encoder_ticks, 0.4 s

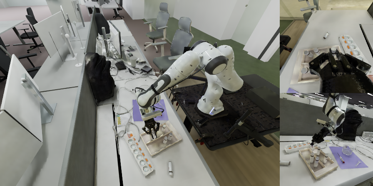R joints 15 35 -16 -113 67 114 39, 546 162 114, -12 75 -66, 99 9 -8, 22. Camera 746 550 931, -18 -71 -68, -97 25 -1
2216,2447,1868,757,2810,3341,2488,22

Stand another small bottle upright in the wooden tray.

2040,2658,1906,1033,2793,3047,2386,0
